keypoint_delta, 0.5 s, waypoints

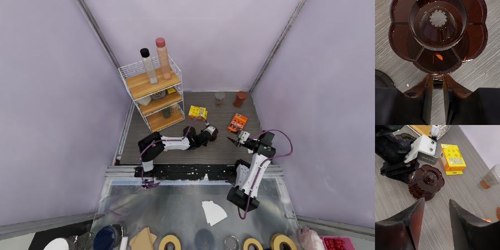R 244 717 328, -76 22 61, 50 -40 77, 39. L 120 890 380, 50 63 59, 77 -1 -64, 13. Camera 951, -2 87 49, 100 2 0

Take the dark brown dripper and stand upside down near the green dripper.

R501501500501499503497504497 L498503501486496514505495497
